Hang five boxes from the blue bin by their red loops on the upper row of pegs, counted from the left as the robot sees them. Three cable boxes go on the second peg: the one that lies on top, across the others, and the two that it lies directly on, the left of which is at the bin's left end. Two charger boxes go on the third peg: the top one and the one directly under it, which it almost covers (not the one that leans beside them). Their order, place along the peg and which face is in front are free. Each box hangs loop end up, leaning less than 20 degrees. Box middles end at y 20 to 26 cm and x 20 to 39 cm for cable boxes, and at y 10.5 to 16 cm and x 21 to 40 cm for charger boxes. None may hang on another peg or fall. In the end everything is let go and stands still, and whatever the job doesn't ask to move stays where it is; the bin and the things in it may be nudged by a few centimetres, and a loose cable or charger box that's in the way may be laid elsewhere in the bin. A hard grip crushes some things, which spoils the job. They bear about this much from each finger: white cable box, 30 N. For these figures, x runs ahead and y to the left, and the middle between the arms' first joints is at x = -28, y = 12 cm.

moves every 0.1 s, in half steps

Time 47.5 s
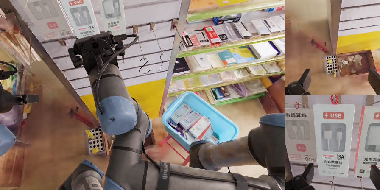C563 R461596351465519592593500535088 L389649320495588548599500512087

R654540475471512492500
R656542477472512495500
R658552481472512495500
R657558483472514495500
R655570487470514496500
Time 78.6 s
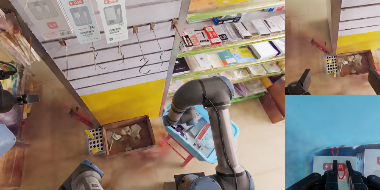C563 R594828388529593523566498425014 L389649320495588548599500512087

hold
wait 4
R500490500
R500478500
R500462500
R500452502
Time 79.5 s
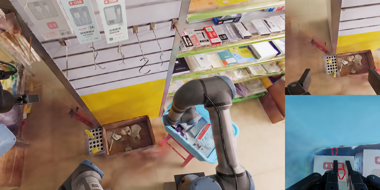C563 R594826388529593522566497425014 L389649320495588548599500512087

R500454502
R502462502
R502478502
R500488500
R500496500
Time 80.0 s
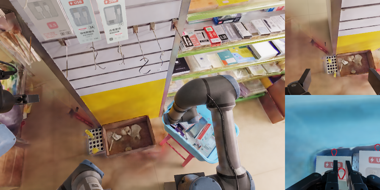C563 R594820388529593522566497425014 L389649320495588548599500512087

R500496502
R500496504
R500496504
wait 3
R509500493496500500500
R518500484492500499500
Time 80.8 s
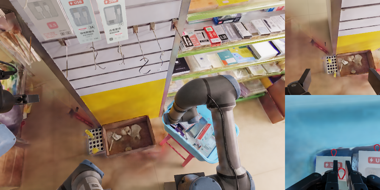C563 R595819387529593521566496425014 L389649320495588548599500512087

R536500470486500496500
R547500462482502496500
R556500455478502495500
R556500455478502497500
R543510465482500498500
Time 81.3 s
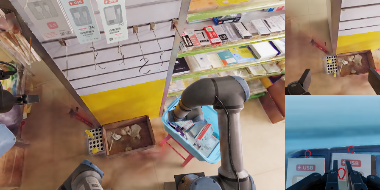C563 R606819379532594508565484426014 L389649320495588548599500512087

R531522476488500499500
R513528490494500499500
R507530491
R500518496498500500510
R500512496498500500510
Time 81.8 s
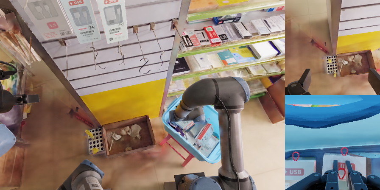C563 R608823377532595504565481427018 L389649320495588548599500512087

R500504498498500500510
R500504498
R500492496
R500480496
R489462491496502501540
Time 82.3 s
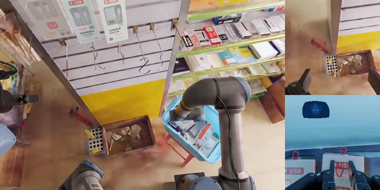C563 R608821376532595503565480427024 L389649320495588548599500512087

R478454485493504505540
R459460473489506511540
R450470468484508514540
R442478463482508516540
R444478465482508516527
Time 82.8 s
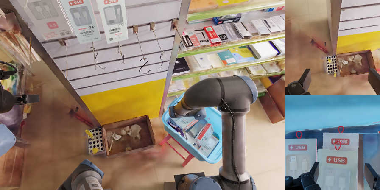C563 R599814370524597491563478426079 L389649320495588548599500512087

R444478465482508516515
R444478463482508516500
R453480470486506512500
R465484477491504509500
R481492488494502503500
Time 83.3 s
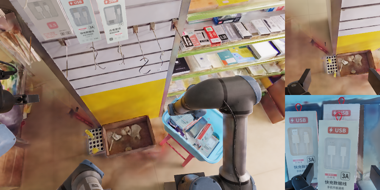C563 R589810364514597480562476425088 L389649320495588548599500512087

R491498495
hold
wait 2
R500510500
R500520500502502500500
R502538498
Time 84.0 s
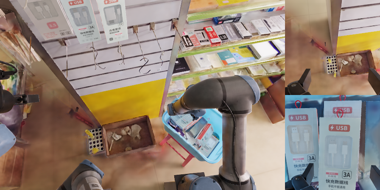C563 R588812364513597480561476425088 L389649320495588548599500512087

R504548497
R505552493
R505546495
R505536493
R505528493
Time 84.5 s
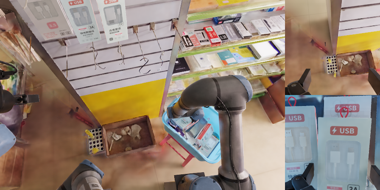C563 R589821362513597480561476424088 L389649320495588548599500512087

R505516495500500500489
R502510498500500498489
R502504500500500498489
hold
hold
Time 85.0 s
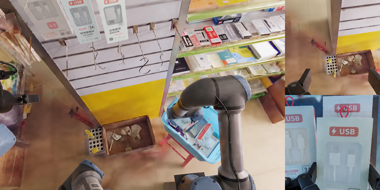C563 R589823362514597480561476424077 L389649320495588548599500512087

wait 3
R500488502
R498474504
R497436506
R498408504
R498386504
R500386500
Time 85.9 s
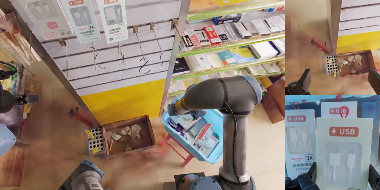C563 R589807363514597480561475424077 L389649320495588548599500512087

R500412500
R500438500
R500474500
R500486500
hold
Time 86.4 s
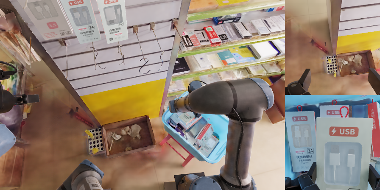C563 R589797363514597480561476424077 L389649320495588548599500512087

hold
R500484498
R498472498
R497436496
R495410493
R491368489502498502500
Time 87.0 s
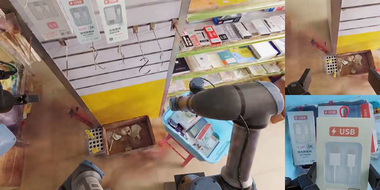C563 R589784362514597480561476424077 L389649320495588548599500512087

R490350487504496502500
R486334480512486501500
R487336474518480500500
R488336466526468501500
R488338464530464502500
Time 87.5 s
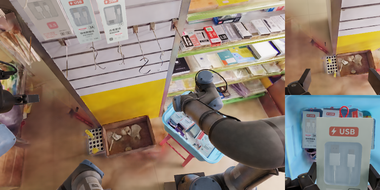C563 R586752357514599491569483430077 L389649320495588548599500512087

R484338464532460502500
R480338465532462502500
R472340468532464502500
R466340468532464500500
R457340472532464498500
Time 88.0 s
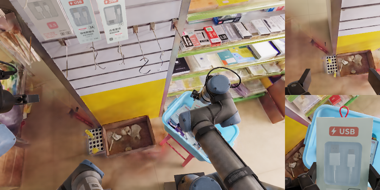C563 R580712349511597523589501454077 L389649320495588548599500512087

R455342474532466498500
R446344479532468498500
R442342481532468498500
R431344485531470496500
R429346487531470496500
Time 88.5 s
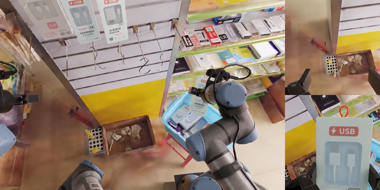C563 R567677345504588548597507479077 L389649320495588548599500512087

R420350492531474496500
R418352492531474498500
R410356495531476498500
R406358494531476496500
R398364495531480496500
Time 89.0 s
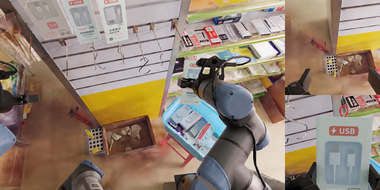C563 R549647344496575566600507498077 L389649320495588548599500512087

R394366495531480498500
R388374496530482500500
R382380495530482500500
R373390496528484500500
R368394496528484501500
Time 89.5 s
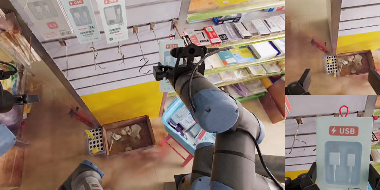C563 R524619343486558581599504514077 L389649320495588548599500512087

R363402497526486501500
R357408496528488503500
R353416496526490503500
R349424495526490505500
R349430497524492505500
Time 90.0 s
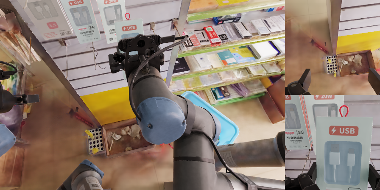C563 R491599342477539589597502524077 L389649320495588548599500512087

R347438497524492505500
R365448497522494505500
R384456496518494504500
R424470499512496503500
R446478497508498501500
